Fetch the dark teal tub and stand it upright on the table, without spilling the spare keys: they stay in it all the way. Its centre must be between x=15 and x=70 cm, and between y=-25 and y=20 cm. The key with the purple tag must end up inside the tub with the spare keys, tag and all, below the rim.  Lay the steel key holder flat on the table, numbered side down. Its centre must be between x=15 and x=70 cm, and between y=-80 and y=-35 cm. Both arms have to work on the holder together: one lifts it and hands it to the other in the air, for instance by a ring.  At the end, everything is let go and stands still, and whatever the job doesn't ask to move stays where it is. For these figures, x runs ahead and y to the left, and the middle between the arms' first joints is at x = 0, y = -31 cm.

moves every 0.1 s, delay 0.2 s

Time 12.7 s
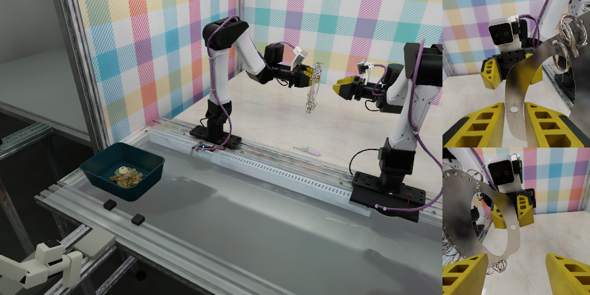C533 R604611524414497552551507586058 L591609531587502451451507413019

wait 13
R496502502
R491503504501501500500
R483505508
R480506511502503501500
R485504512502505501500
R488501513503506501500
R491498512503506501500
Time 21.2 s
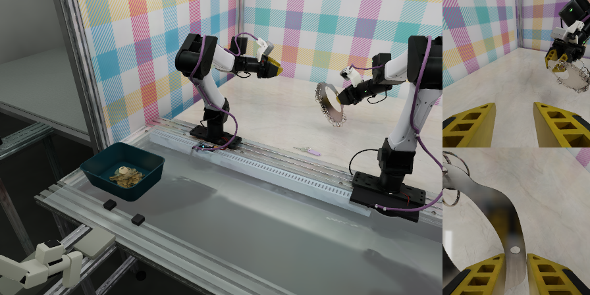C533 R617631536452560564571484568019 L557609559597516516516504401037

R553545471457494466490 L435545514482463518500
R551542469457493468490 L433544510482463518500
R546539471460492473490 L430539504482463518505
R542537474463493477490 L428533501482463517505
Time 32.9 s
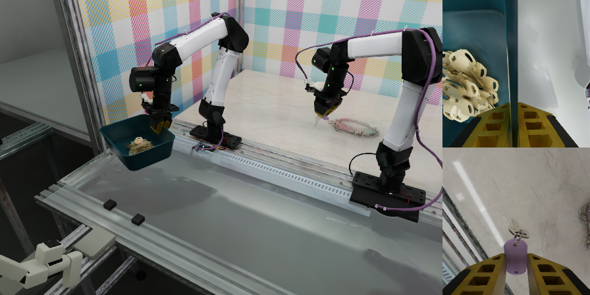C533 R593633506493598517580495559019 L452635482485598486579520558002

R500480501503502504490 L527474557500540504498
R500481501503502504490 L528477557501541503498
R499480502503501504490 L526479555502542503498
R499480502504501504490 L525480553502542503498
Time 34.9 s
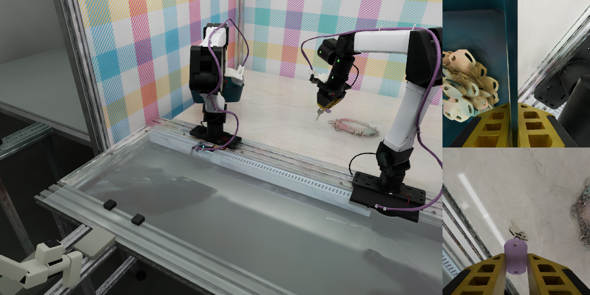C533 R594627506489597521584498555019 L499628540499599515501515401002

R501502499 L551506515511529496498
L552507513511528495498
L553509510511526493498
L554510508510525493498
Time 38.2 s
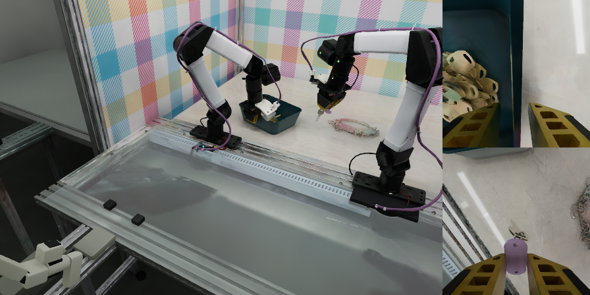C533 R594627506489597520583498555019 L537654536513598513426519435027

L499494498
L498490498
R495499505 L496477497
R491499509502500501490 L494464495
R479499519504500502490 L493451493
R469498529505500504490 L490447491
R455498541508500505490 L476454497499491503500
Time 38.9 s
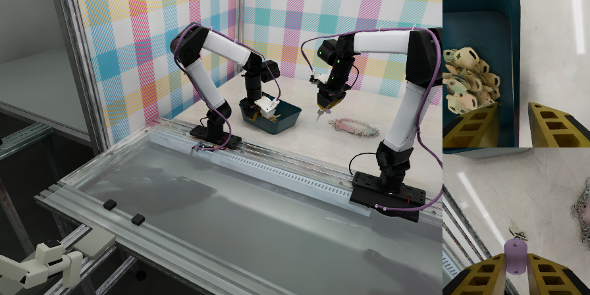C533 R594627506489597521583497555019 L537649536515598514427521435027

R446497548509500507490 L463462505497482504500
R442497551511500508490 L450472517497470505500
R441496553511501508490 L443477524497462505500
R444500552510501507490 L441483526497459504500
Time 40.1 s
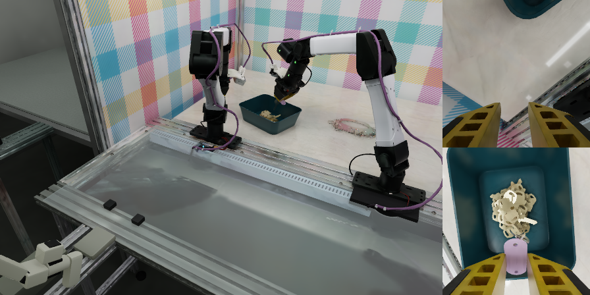C533 R560635540477591534582499558019 L498634553495599515517516403027

R487534513499501498490 L502489509504502499500
R488532511 L502489508504502499500
R489530510500501499490 L502489508504502499500
R489525508 L502491506503502499500
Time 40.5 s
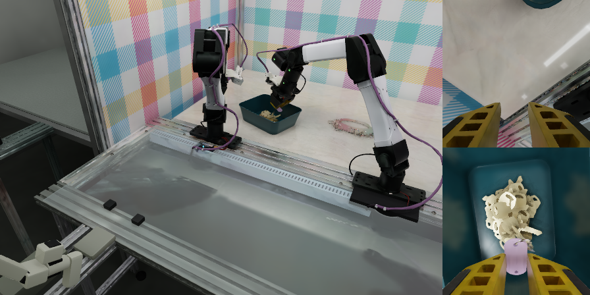C533 R558644542480593531582499558019 L497634554494599515520516403027

R491522506500501499490 L502495503
R492519505 L501498501
R493517503
R494516503499501498526
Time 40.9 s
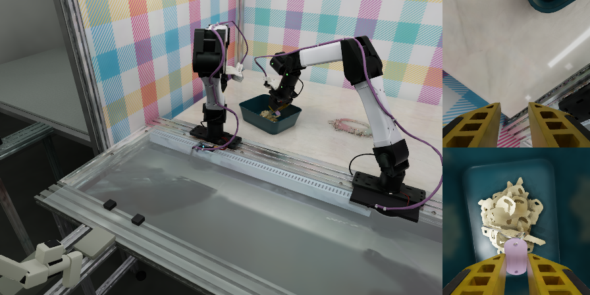C533 R557648544480593531582499558019 L497631556495598518519519404027

R494514503499501498526
R494514502499501498522
R494513503
R494510502
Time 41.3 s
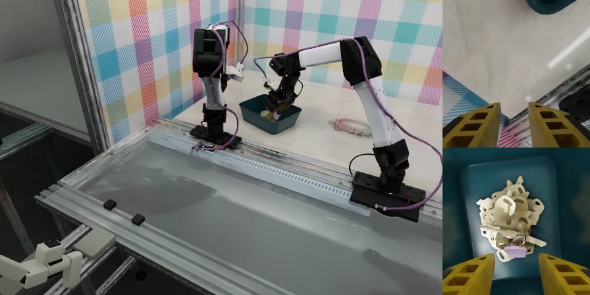C533 R557649544480593530582499558044 L497631556495598518518519404027

R495503502
R497495501
R500490500
R504482496
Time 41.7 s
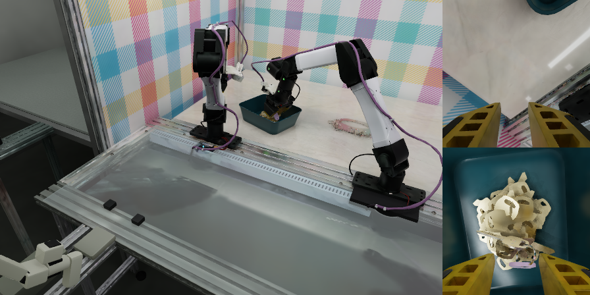C533 R555653544482594529582498557044 L497631556495598518519519404027

R507473492
R512459484
R516444479
R518433475
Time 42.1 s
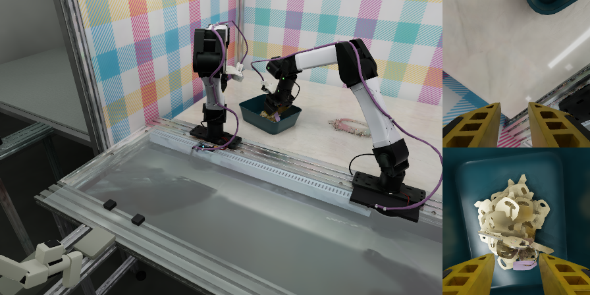C533 R556652544482594529582498557044 L497631556495598518519519404027

R519434473
R518450474
R517467476
R513481481
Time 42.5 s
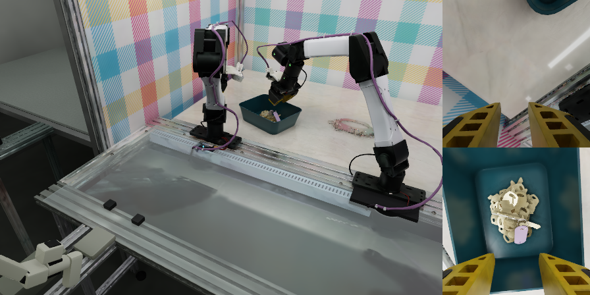C533 R559636540480593532582498557044 L497631556495598518519519404027

R510487485
R508487488
R507486490
R506486491
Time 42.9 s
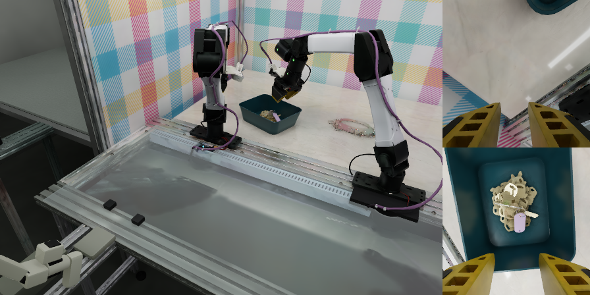C533 R561633537482594530582498557044 L497631556495598518519519404027

R506486491
R505487492
R504491494
R503499496
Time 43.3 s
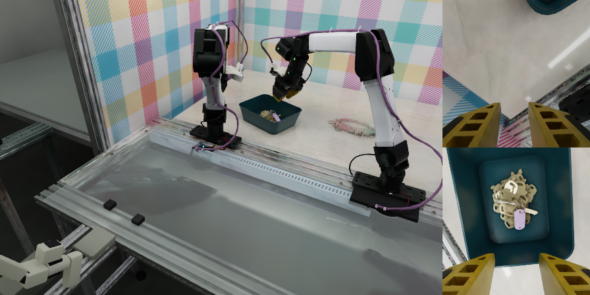C533 R561630536482594530582498557044 L497631556495598518519519404027

R502506497
R501508498
R501506499
R500504500
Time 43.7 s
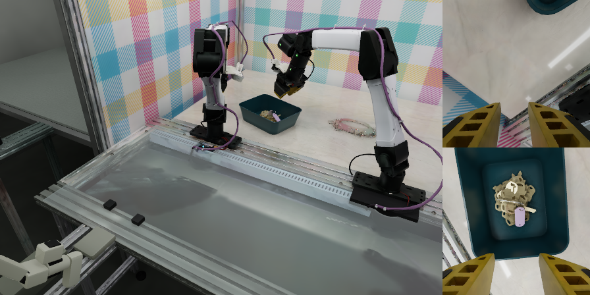C533 R562628535481593531582498557044 L497631556495598518519519404027

R500504501
R500503501
R499503501
R499503501
R499503501
R499503501
R499503501
R500503501
R500503501
R499502501
R499502501
R499502501
R500502501
R500502501
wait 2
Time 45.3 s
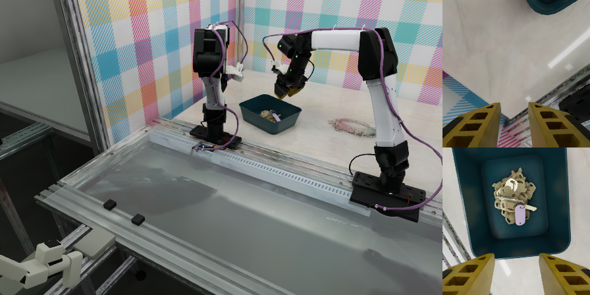C533 R562629534482594530582498557044 L497631556495598518519519404027

hold
hold
hold
hold
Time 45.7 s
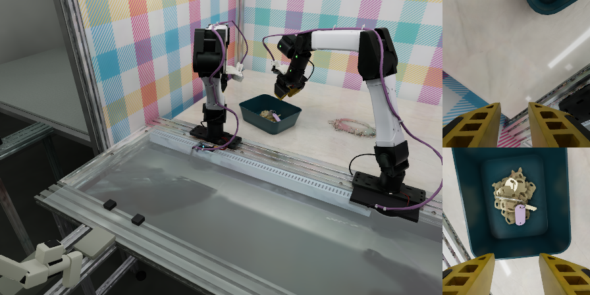C533 R562629534482594530582498557044 L497631556495598518519519404027

hold
hold
hold
hold
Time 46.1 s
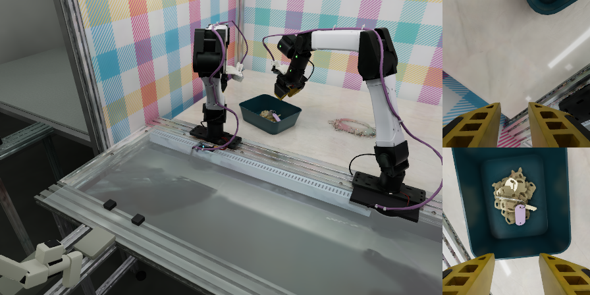C533 R562629534482594530582498557044 L497631556495598518519519404027

done
